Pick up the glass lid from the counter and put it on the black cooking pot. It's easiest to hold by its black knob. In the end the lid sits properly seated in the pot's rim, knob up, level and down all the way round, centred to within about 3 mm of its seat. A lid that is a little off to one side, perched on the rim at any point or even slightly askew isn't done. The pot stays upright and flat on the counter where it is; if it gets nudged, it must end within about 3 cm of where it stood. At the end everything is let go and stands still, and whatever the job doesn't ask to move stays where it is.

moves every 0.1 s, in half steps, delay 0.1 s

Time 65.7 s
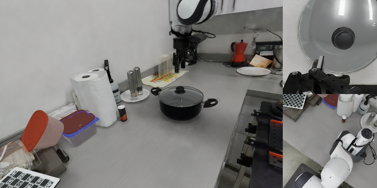C526 R544561424499600500444500417084e617438348

R500498504
R500498504
R498498502
R498498502
hold
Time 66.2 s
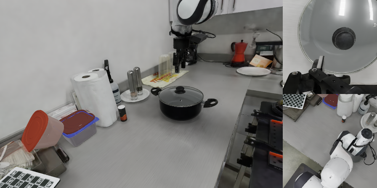C526 R544561424499600500444500417084e617438348

hold
hold
hold
hold
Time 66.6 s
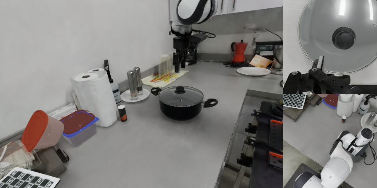C526 R544561424499600500444500417084e617438348

hold
hold
hold
hold
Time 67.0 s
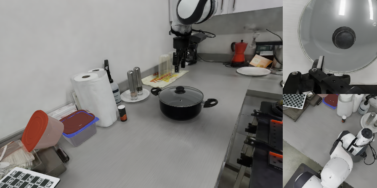C526 R544560424499600500444500417084e617438348

hold
hold
hold
hold
